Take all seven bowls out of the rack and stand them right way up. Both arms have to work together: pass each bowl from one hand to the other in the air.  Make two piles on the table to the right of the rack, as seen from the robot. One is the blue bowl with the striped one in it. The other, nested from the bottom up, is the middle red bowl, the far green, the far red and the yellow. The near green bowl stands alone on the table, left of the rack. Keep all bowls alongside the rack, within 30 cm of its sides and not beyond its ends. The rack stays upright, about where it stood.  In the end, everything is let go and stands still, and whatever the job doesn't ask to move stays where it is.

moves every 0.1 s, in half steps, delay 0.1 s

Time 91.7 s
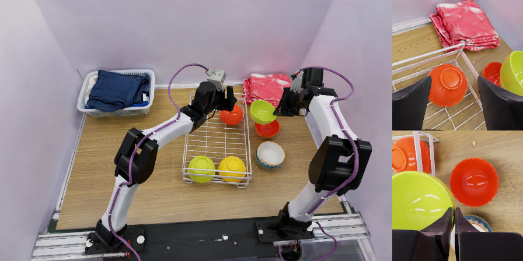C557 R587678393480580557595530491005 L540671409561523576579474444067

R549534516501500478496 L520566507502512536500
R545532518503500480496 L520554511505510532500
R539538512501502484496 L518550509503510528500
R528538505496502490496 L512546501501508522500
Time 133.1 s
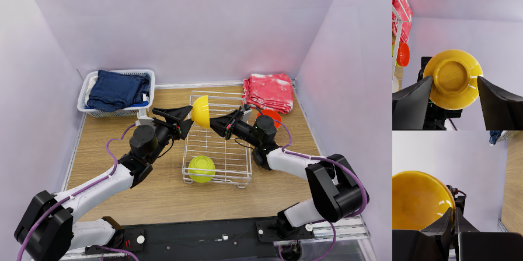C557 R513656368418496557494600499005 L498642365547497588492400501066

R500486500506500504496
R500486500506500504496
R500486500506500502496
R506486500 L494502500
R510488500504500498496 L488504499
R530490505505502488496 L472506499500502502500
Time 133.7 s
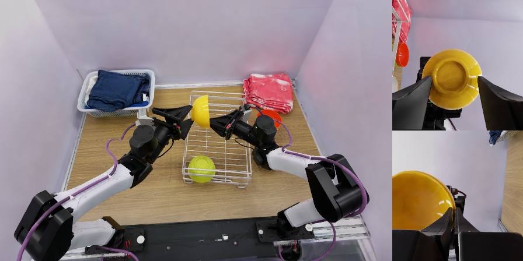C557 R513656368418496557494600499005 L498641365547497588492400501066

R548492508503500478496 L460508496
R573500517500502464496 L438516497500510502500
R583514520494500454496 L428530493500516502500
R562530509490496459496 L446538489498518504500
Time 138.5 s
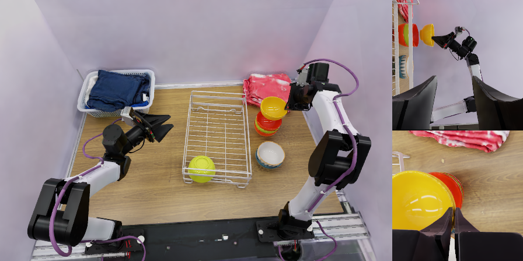C557 R599678399495580560599513490005 L480654366571494570490400500051

R494506498
R494498498
R494496498
R494496498
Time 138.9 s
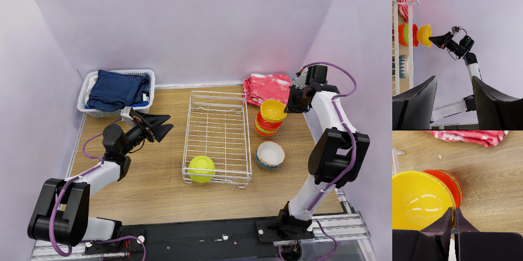C557 R599680399495581559599513490005 L480654366571494570490400500051

R496496498
R496496496
R496496496
R498496496
R498496496
R500496496
R498496496
R500496498
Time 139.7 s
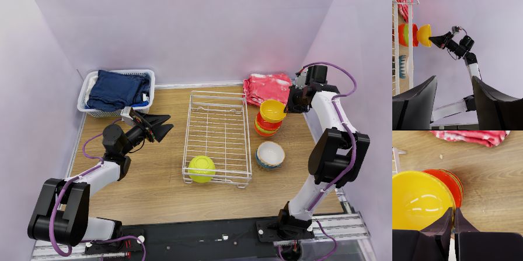C557 R599680399494581558599514491005 L480654366571494570490400500051

R500496498
R500496498
R500496500
R500496500
R500496500
R500502500
R500510502
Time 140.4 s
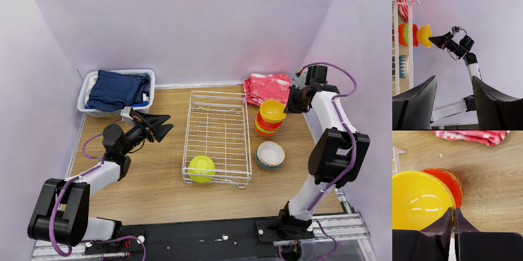C557 R599680399494581558599514491005 L480654366571494570490400500051

R500526504
R502540510
R503530514
R503528520506500496496
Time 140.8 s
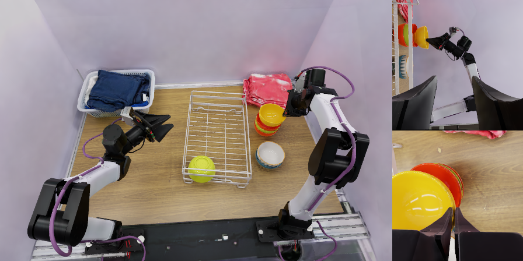C557 R598685396494583555599514490005 L480654366571493570490400500051

R505524524508500494496
R505530522506500494496
R505530520504500496496
R505522520504500496496
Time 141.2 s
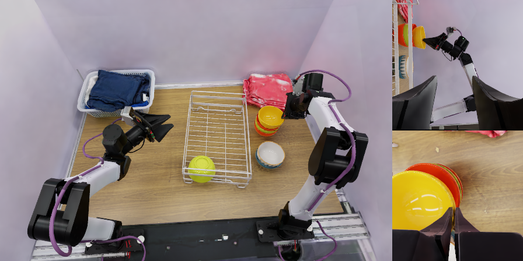C557 R598688397494582557599514490005 L480654366571493570490400500051

R503526518
R503532516
R503536516
R503534514
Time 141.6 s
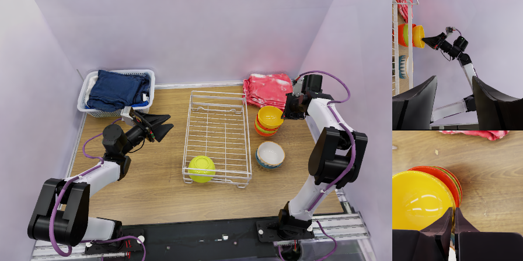C557 R598689398494581558599514491005 L480654366571493570490400500051

R503534512
R502532510
R502530510
R502528508
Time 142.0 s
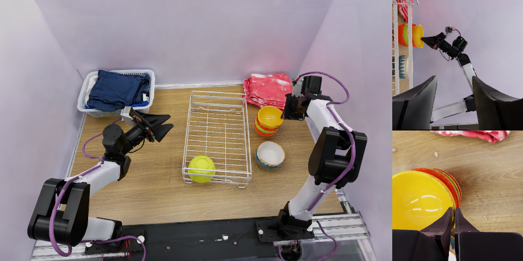C557 R598690398494580559599514491005 L480654366571493570490400500051

R502528508
R502528508
R502528508
R502526508
R502520506
R502510502
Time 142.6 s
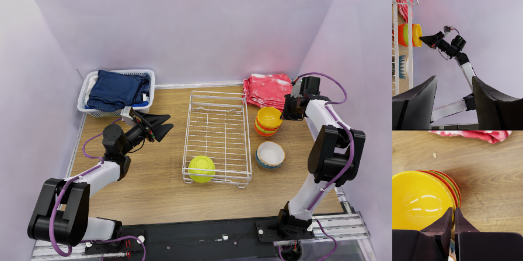C557 R598692399495581559599513491005 L480654366571493570490400500051

R500510502
R500510500
R500510500
R500510500
R500510500
R500508498
R500508498498500498520
R500508498498500498520
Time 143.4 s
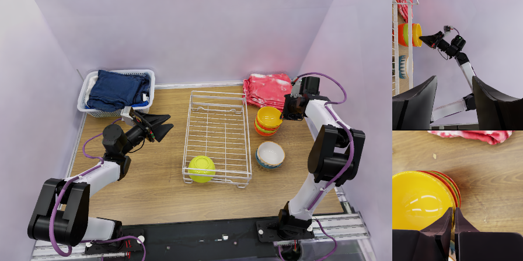C557 R598692400495580559599513491005 L480654366571493570490400500051

R500508498498500498518
R502496496
R504484498
R504482500
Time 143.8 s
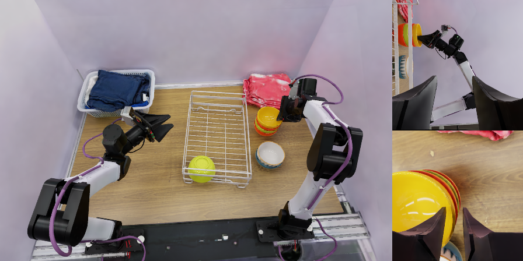C557 R598696400495582557599512491023 L480654366571493570490400500051

R502484500
R502480500
R504476500
R504462500
R504448500
R498420496502498500500
R494392496502498500500
R475376481498494498500
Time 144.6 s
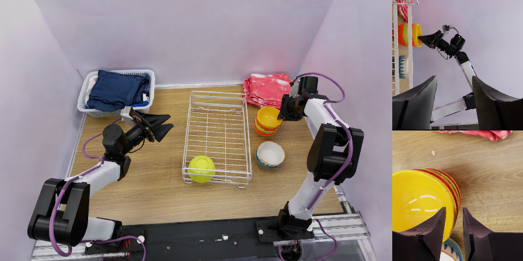C557 R598692400495582557599512491023 L480654366571493570490400500050

R454376464494492498500
R432406445488490497500
R417434434484488497500
R417456430480490499500
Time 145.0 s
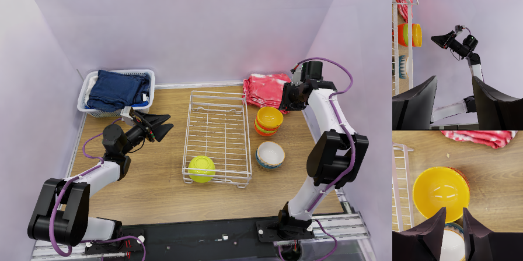C557 R590674397493582557599510498023 L480654366571493570490400500050

R446470447484496499500
R450474452488500499500
R446476449490502500500
R431474443490500500500
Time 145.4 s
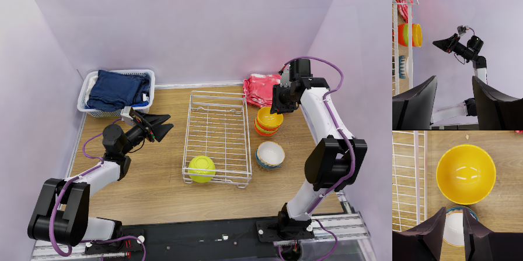C557 R581672390493586551600507502023 L480654366571493570490400500050

R438480451492500502500
R440490447488500501500
R442502445486502499500
R433508437484502497500
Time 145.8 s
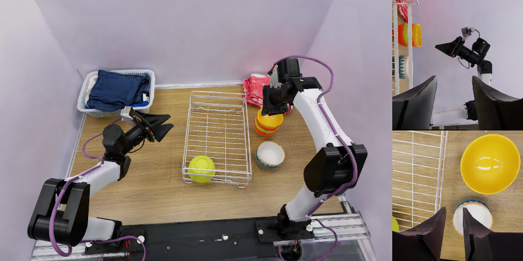C557 R571668385490586550599507507023 L480654366571493570490400500050

R440508445486502499500
R442506445486502499540
R446506447486504499540
R437510441486504497538
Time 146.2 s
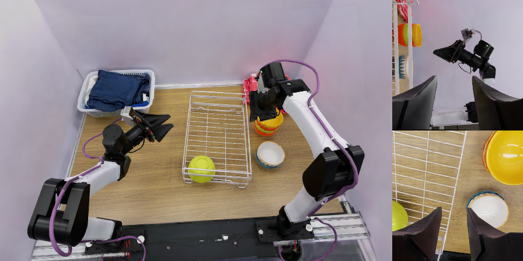C557 R559670379489589545599507511062 L480654366571493570490400500050

R444510445486502497512
R446510445488502497508
R450512448488504497500
R441514441486504495500
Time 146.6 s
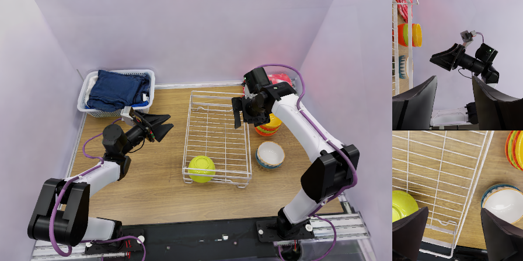C557 R549671373488590541599506516074 L480654366571493570490400500050

R450512448488504497500
R450514450486504495500
R450520452486504495500
R440526447484504493500
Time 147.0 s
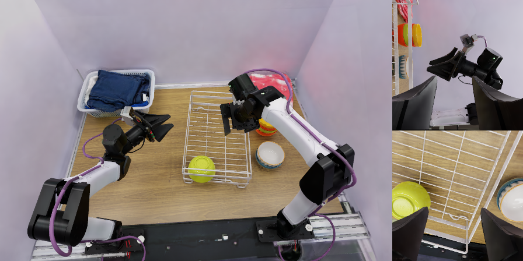C557 R539672366487592538598506519074 L480654366571493570490400500050

R448526456486502493500
R450534460484504493500
R450534462484506491500
R440536457484504491500
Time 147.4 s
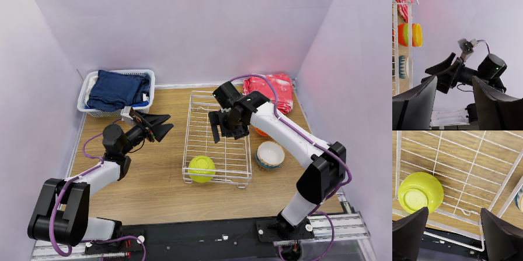C557 R529675360486593534597506523074 L480654366571493570490400500050

R448528464488502493500
R449528468488502493500
R455526474490504496500
R453530476490504496500
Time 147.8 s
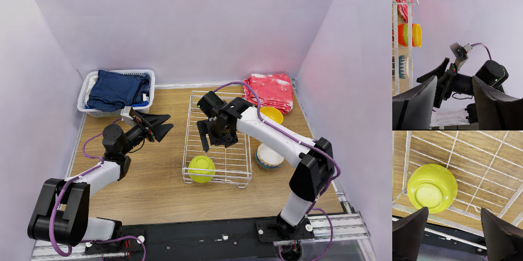C557 R520680353487595528596505527074 L480654366571493570490400500050

R453530476490504494500
R467520484494506496500
R472514493496506498500
R480512495496506498500
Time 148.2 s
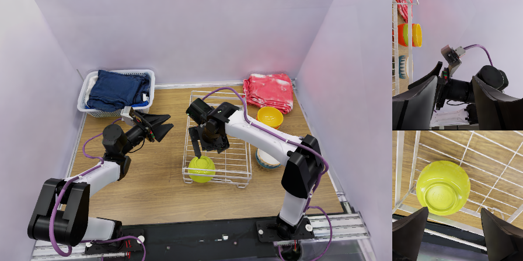C557 R513685350488596524596504528074 L480654366571493570490400500050

R478514495498506498500
R476516495496504498500
R476514497
R480514497
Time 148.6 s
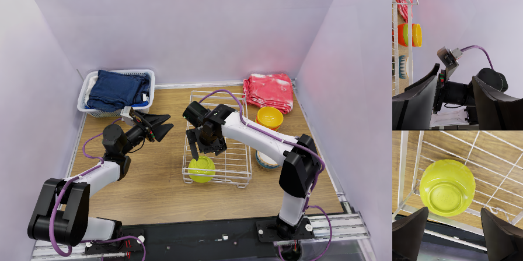C557 R511686348489597523596504529074 L480654366571493570490400500050

R482510499
R482510499
R484512499498504498500
R488512499498504498500
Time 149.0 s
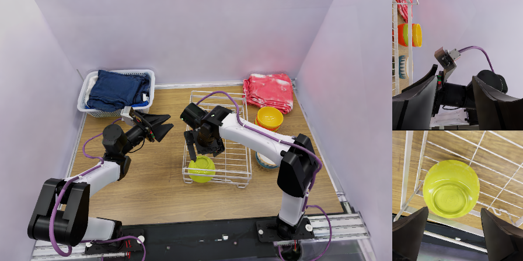C557 R509688348488597522595505529074 L480654366571493570490400500050

R490510502498504498500
R492504502498506498500
R494504502498506498500
R494504500498506498500
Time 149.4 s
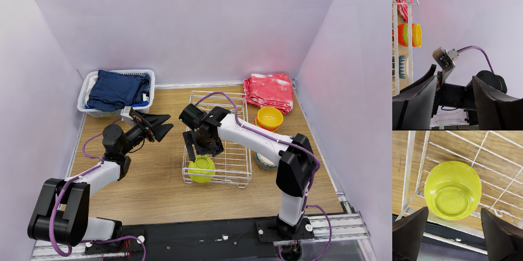C557 R509688348488597522595505530074 L480654366571493570490400500050

R494504500498506498500
R496504500
hold
R504500498
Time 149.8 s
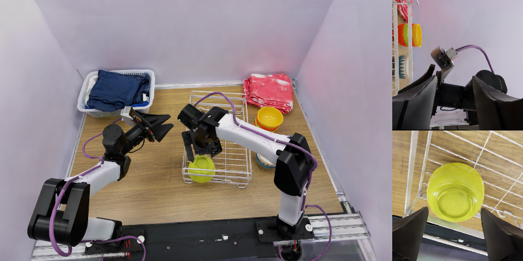C557 R507689348489597522596505528074 L480654366571493570490400500050

R506498498
R506500498
R504500498
hold
